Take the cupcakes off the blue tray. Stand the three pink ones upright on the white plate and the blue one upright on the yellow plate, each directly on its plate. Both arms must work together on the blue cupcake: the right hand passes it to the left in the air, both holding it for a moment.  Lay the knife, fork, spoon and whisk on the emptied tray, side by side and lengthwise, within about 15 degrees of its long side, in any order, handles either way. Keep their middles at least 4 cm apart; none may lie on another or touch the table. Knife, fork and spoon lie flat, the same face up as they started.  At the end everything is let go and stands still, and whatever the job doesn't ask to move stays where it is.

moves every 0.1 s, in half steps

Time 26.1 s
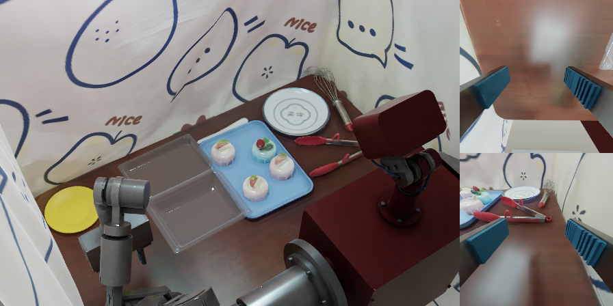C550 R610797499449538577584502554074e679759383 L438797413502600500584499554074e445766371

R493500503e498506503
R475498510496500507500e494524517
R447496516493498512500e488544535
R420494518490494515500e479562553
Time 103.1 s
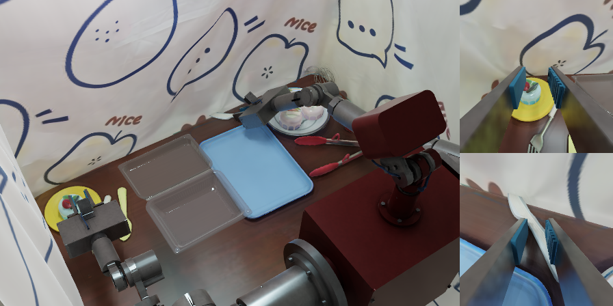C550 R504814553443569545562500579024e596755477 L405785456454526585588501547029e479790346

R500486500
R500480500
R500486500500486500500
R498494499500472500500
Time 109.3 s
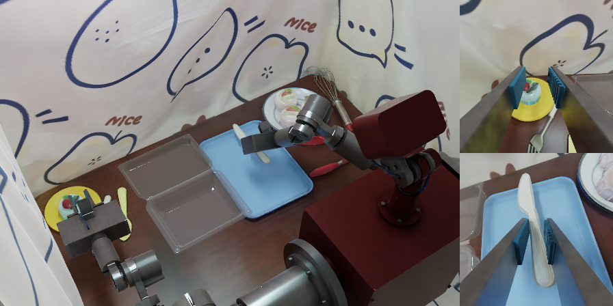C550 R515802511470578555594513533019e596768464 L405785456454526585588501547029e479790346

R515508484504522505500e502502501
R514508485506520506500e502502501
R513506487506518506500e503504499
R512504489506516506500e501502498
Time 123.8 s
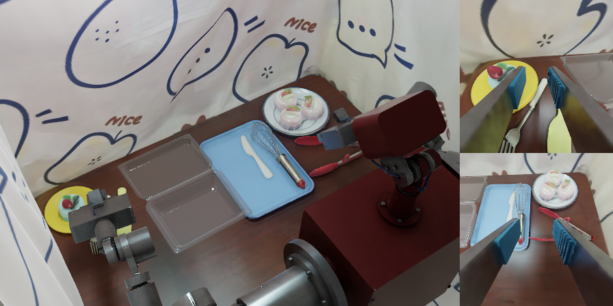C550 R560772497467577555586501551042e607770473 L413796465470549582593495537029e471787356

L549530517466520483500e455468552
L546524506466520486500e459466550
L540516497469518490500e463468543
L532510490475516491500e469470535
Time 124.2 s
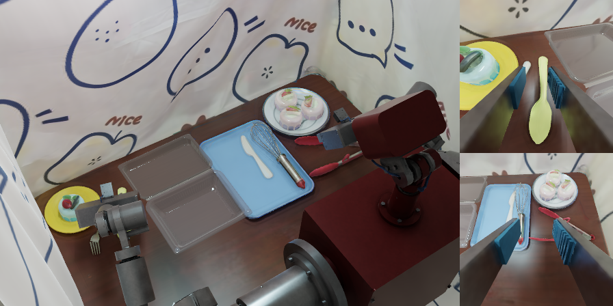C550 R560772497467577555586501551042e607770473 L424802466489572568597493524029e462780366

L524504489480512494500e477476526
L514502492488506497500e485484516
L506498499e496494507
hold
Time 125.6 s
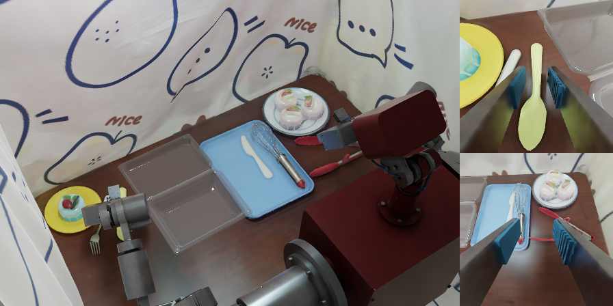C550 R560772497467577555586501551042e606770473 L427810467492577563597492522029e462779369

L501528510
L502522508
L501514506
L501508503
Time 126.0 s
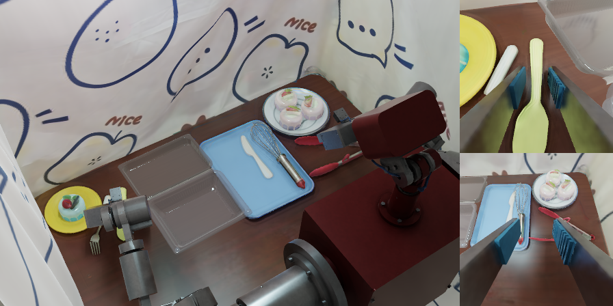C550 R560772497467577555586501551042e606770473 L427814469492577563597492522029e463779369

L500504500500500500495
L500502500500500500495
L500500500500500500490
L500500500500500500490
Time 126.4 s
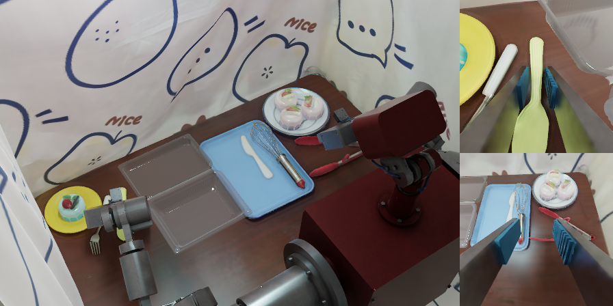C550 R560772497467577555586501551042e606770473 L427814469492577563597492522019e463779369

L500500500500500500490
L500500500500500500491
L500500500500500500495
hold
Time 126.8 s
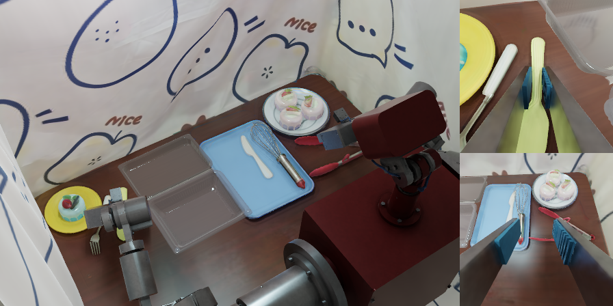C550 R560772497467577555586501551042e606770473 L427814469492577563597492522013e463779369

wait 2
L500494500500500500505
L500488500
L500466500
L500446500
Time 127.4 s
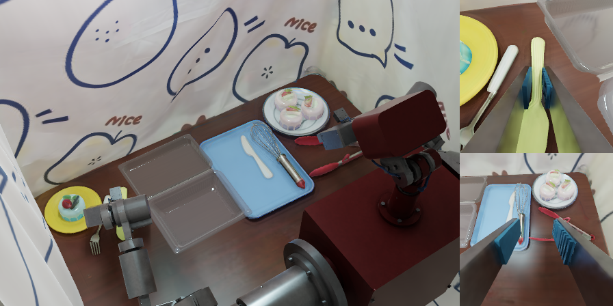C550 R560772497467577555586501551042e606770473 L428811468492578562597492522013e463778370

L516424508
L534410514
L549410524
L560416528
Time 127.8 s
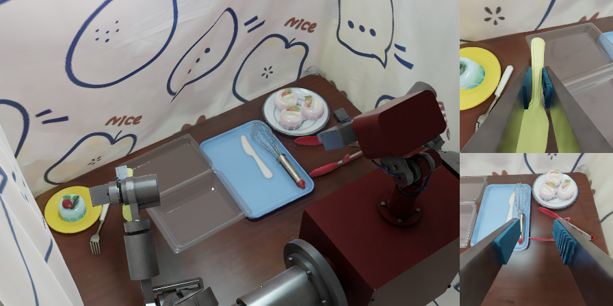C550 R560772497467577555586501551042e606770473 L435793471492578562597492522013e463773379

L565418529
L561420527
L547436523
L534454517
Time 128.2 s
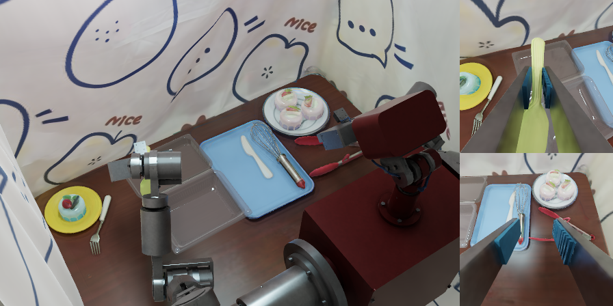C550 R560772497467577555586501551042e606770473 L446779476492577563597493521013e465767388

L517478506e486484508
L506494502e483494497
hold
hold
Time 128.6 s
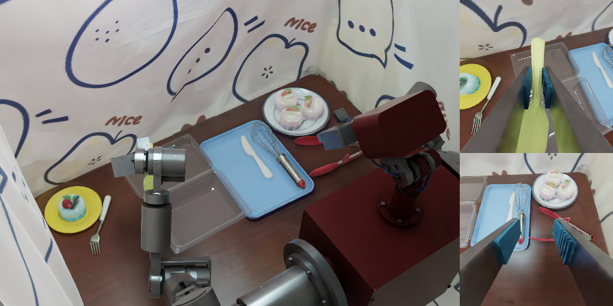C550 R560772497467577555586501551042e606770473 L448776477492578563597492522013e464765389

hold
L508500505498498499500e503496507
L534502517495492497500e510486518
L562498530493486496500e519476531
L578494537494482498500e525470539
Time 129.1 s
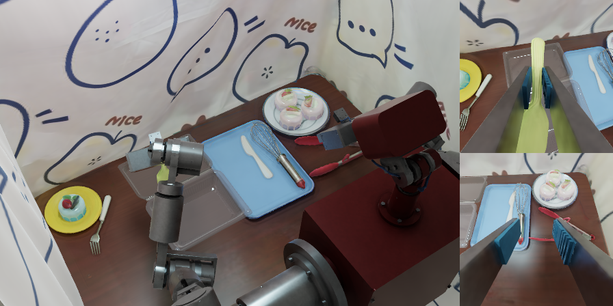C550 R560772497467577555586501551042e606770473 L455776480490579560595491528013e466763392

L575488535494480501500e527466540
L563486528498484503500e524470534
L539488517500490504500e516480520
L515494507e506492509
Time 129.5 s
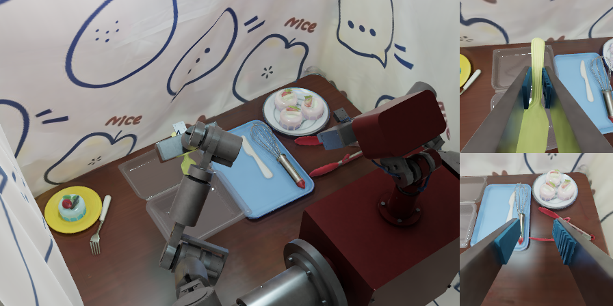C550 R560772497467577555586501551042e606770473 L468774486482581556592493540013e471757399

hold
hold
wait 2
L507508504e503502499
L526526514501494498500e511504502
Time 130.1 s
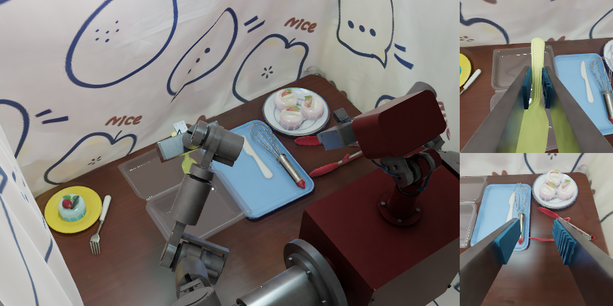C550 R560772497467577555586501551042e606770473 L469775487481580556591493541013e472757400

L551548528499488497500e520504506
L570566535499488497500e530502509
L582574535503488499500e535504508
L586578533504486500500e538504507
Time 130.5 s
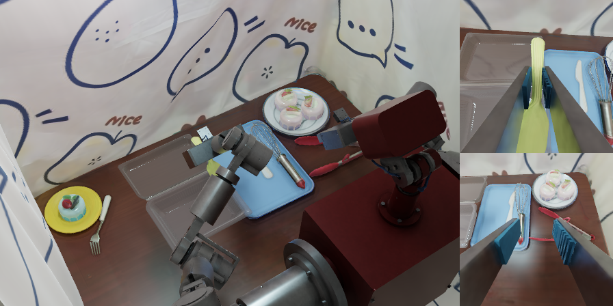C550 R560772497467577555586501551042e606770473 L481787494477580555586491549013e476757401

L582574528507488500500e538502507
L570564523509492501500e533502504
L554550515507494500500e527502503
L532528509e518500502
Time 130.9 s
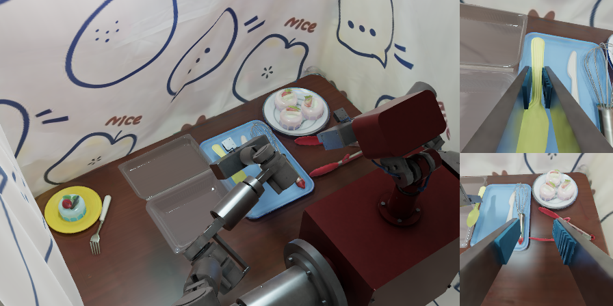C550 R560772497467577555586501551042e606770473 L497801499473577557582487556013e484758402

L512508503e506500502
hold
hold
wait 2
L501512503
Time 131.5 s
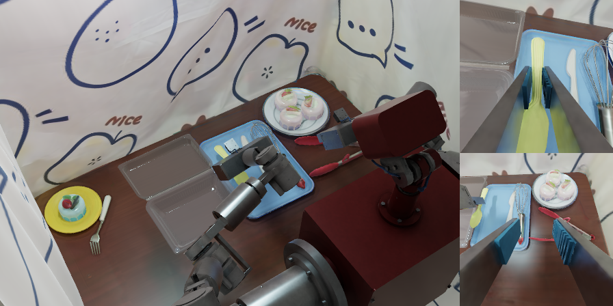C550 R560772497467577555586501551042e606770473 L497802499473577557582487556013e485758402

L501524503
L501528503
L500528504e519522488
L501518503e516518489
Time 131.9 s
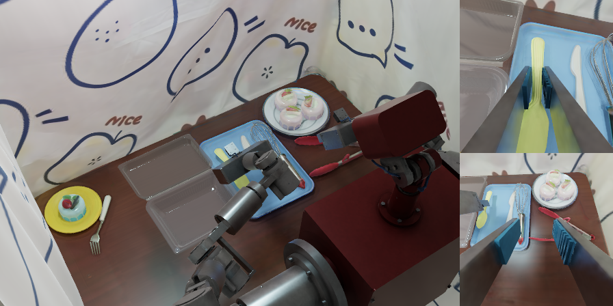C550 R560772497467577555586501551042e606770473 L497807500473577558582487556013e486760401

L502518501
L501526503501502498500
L501530503
L499520502
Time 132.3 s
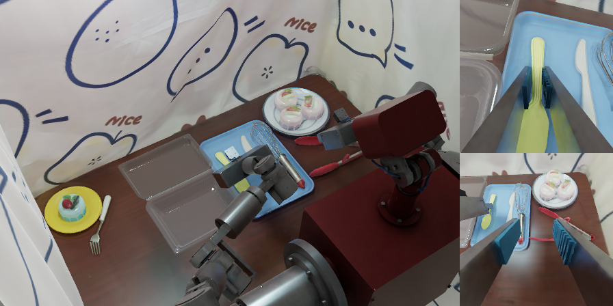C550 R560772497467577555586501551042e606770473 L498812500474577558582486555013e487761400

L502506501500500500514
L500502500500500500512
hold
hold
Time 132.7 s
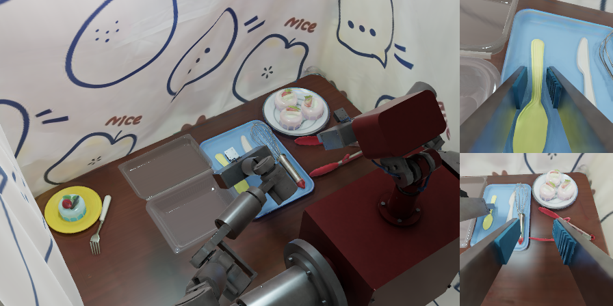C550 R560772497467577555586501551042e606770473 L498812500474577558582486555025e487761400

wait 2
L500478500
L500456500
L493432496
L485418493
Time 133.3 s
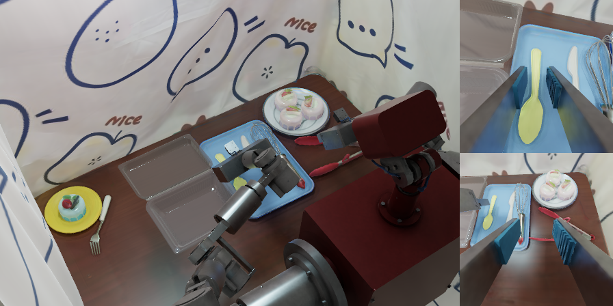C550 R560772497467577555586501551042e606770473 L498805500475578558582486555025e486760401

L468420482
L454426471
L449432468
L451434469
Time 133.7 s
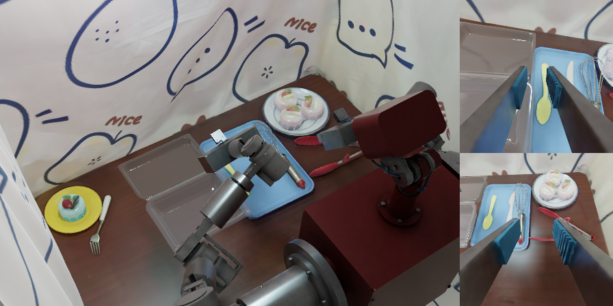C550 R560772497467577555586501551042e606770473 L488787494474577558582486555025e478757402

L463450477500500500511
L473466483500500500511
L486484491
L494496498
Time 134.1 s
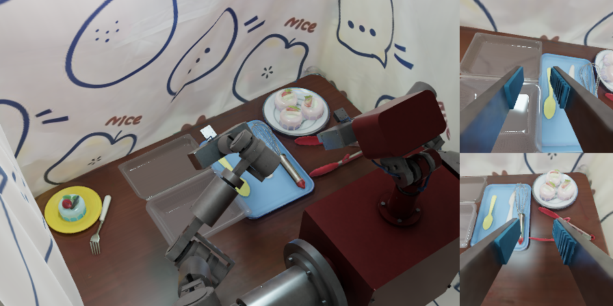C550 R560772497467577555586501551042e606770473 L484781491474577558582486555036e474756401

hold
hold
L497502498497502501500e500500500
L485508490494504501500e495504497
L468514482490508501500e486508491
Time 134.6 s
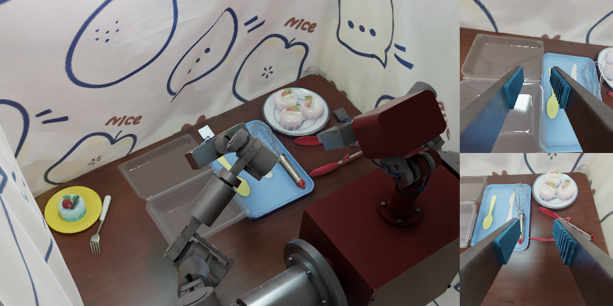C550 R560772497467577555586501551042e606770473 L482781490475578557583488554036e474756401

L455520474486512500500e481510485
L445522468483514501500e477512483
L441522463483518501500e475514480
L439520459484520499500e474516477
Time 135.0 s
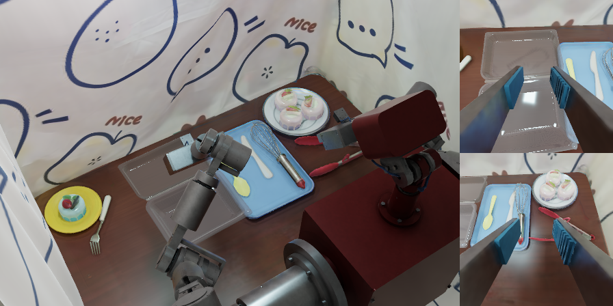C550 R560772497467577555586501551042e606770473 L470786483481585549590496543036e469759397

L437520458485520498500e474516477
L441516458488520497500e474514477
L449512461492518497500e477514476
L456508468496516500500e482512479
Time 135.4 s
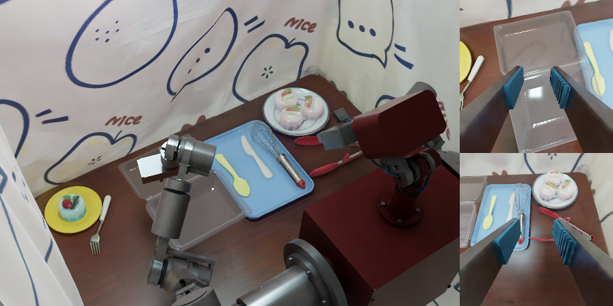C550 R560772497467577555586501551042e606770473 L458789475489589545596498529036e464762393

L467506474496512500500e488508485
L479504484498506499500e491504492
L492502495e496502495
hold
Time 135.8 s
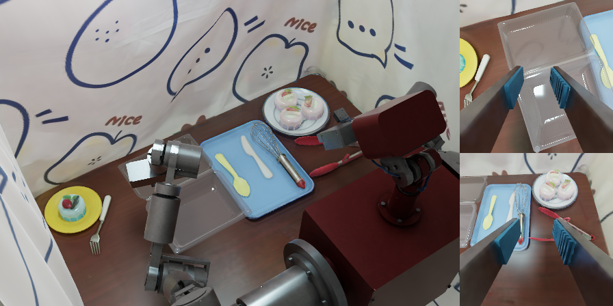C550 R560772497467577555586501551042e606770473 L454789472491589544597498525036e462763391

hold
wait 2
L493502496497502501500e498498499
L473512487494504501500e490500494
L446522473492506502500e482504484
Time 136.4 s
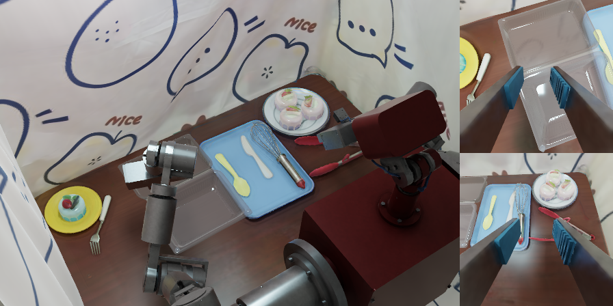C550 R560772497467577555586501551042e606770473 L453791471492590542597498523036e461763390

L424530459492508502500e474506477
L409534450490510501500e470508469
L403536441491510499500e466504467
L403532436491512499500e466504464
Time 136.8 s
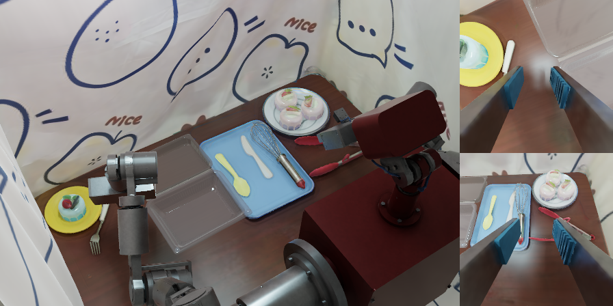C550 R560772497467577555586501551042e606770473 L432798459494593536599501513036e454764383

L408528432494512498500e468502465
L416522438497510498500e471502467
L430516446498508499500e476500471
L448510458500506500500e483502478
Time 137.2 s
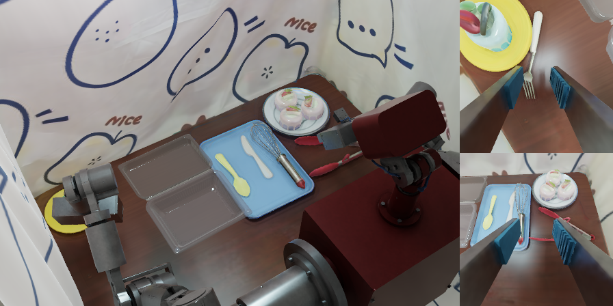C550 R560772497467577555586501551042e606770473 L417802447498594533600501506036e449764378

L471504475e490502486
L489502491e496500495
hold
hold
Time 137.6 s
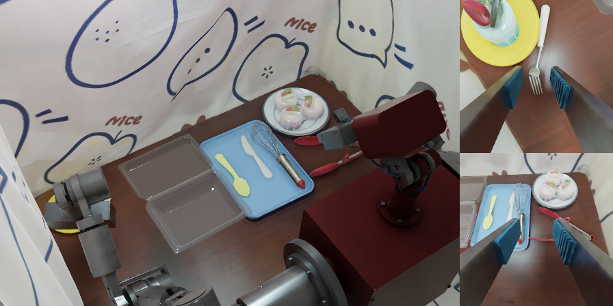C550 R560772497467577555586501551042e606770473 L413803444498594534600501505036e448765376

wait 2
L497512501
L496524502
L496528502
L494528501
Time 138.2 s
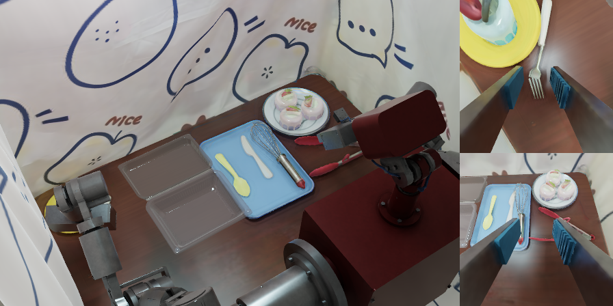C550 R560772497467577555586501551042e606770473 L413807445498594534600500504036e448766375

L496520502
L498520503
L498526503
L498528503
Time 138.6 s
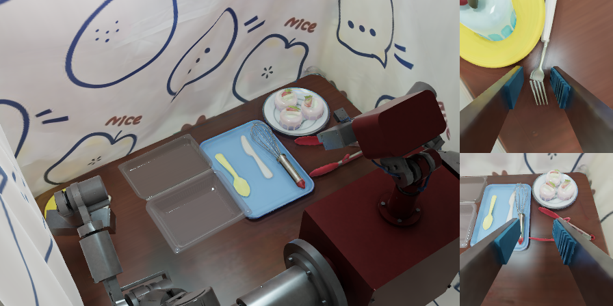C550 R560772497467577555586501551042e606770473 L412811446498594534600501505036e449767374

L500522504
L501512503
L500508500
L500504500500502500495
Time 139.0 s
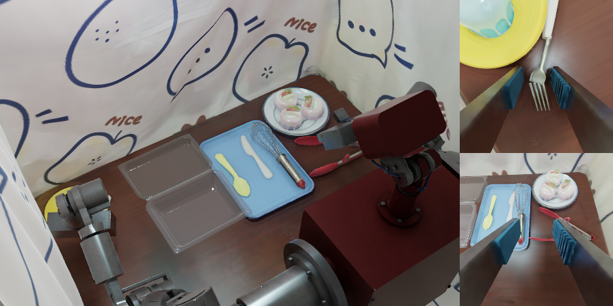C550 R560772497467577555586501551042e606770473 L411815446498594534600501505034e449767374

L500502500500502500495
L500500500500500500490
L500500500500500500490
L500500500500500500490
